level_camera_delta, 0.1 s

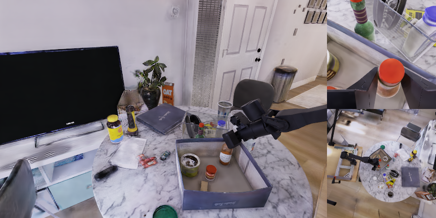R 292 444 571, -37 71 60, 85 0 53, 25. Camera 599, -1 46 89, 100 1 0

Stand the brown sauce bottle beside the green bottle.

R500500500500500500475
